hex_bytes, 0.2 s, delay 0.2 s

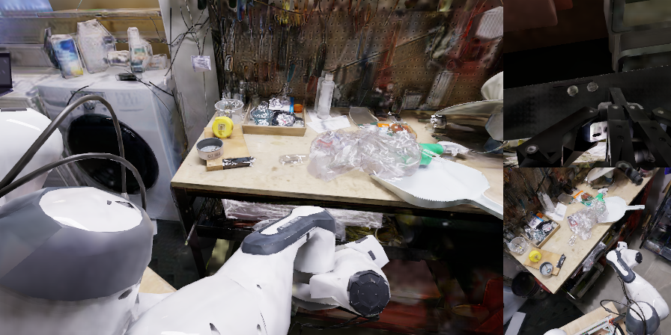R 222 627 438, 14 69 71, -95 -11 30, 0. Camera 453, -1 59 80, 100 2 0

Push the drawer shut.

7B380D8527F37FC804FEE
